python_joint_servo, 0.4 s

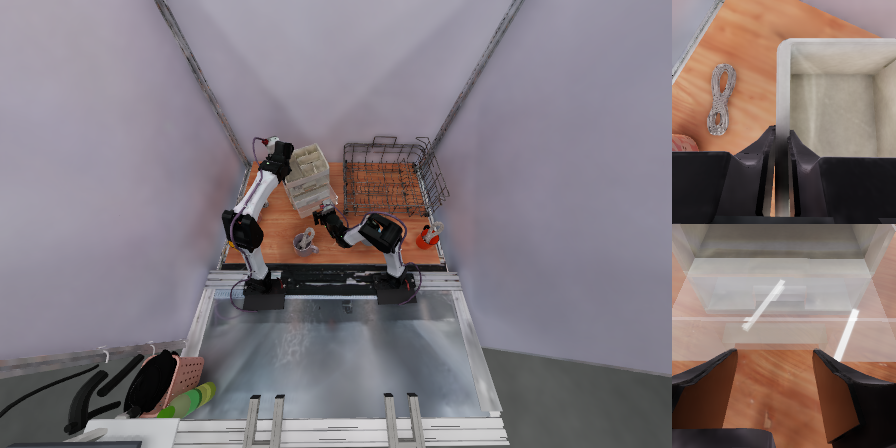R joints 52 116 47 62 27 2, 366 45 86, 90 43 -11, 43 -90 1, 63. L joints -18 109 107 -38 -35 -25, 501 230 254, 77 35 -53, 41 -91 0, 10. Camera -164 3 936, 47 -4 -88, -4 -100 2
right.servo_j([0.914, 2.028, 0.828, 1.083, 0.463, 0.041])
right.gripper.move(0.063)
left.servo_j([-0.312, 1.895, 1.869, -0.665, -0.609, -0.440])
left.gripper.move(0.010)

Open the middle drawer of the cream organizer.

right.servo_j([0.949, 1.880, 0.684, 1.084, 0.496, 0.050])
right.gripper.move(0.060)
left.servo_j([-0.339, 1.909, 2.113, -0.872, -0.653, -0.437])
left.gripper.move(0.046)
